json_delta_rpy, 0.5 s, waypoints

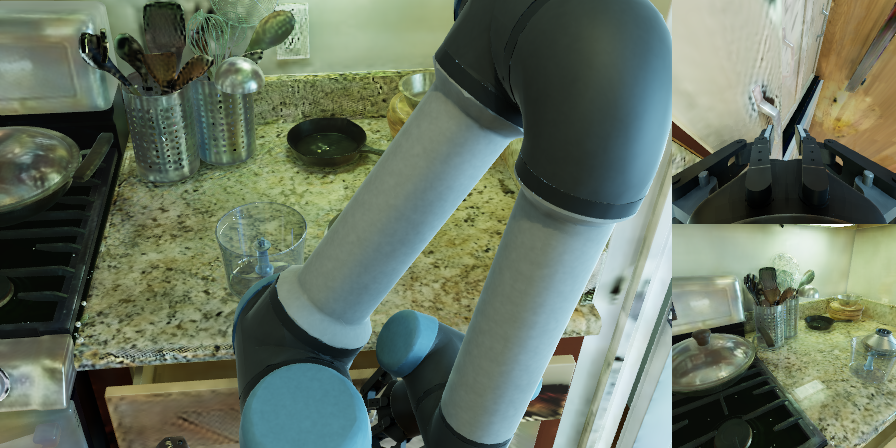R 243 -71 -95, 33 61 -73, -90 -4 -44, 28. Camera -421 -6 763, 80 -4 -60, -5 -100 0

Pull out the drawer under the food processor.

{"arm": {"position": {"x": -2.8, "y": -0.8, "z": 1.8}, "rotation": {"roll": -0.3, "pitch": 0.8, "yaw": -0.3}}}
